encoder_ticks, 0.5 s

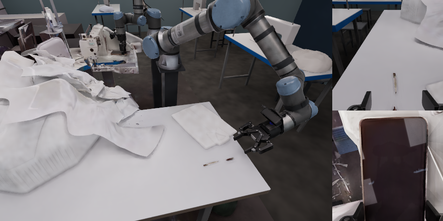R joints -53 -109 -157 -4 90 50, 295 -252 48, 0 0 -100, -24 -97 0, 81. L joints 43 -152 -71 -101 44 151, -152 945 53, 90 8 -42, 8 -100 0, 71. Camera 251 1348 616, -17 -77 -62, -98 21 0
1443,805,267,2001,3074,2618,81,2538,324,1242,902,2553,3771,71

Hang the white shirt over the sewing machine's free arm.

1460,919,268,1886,3074,2635,41,2538,324,1242,902,2553,3771,71
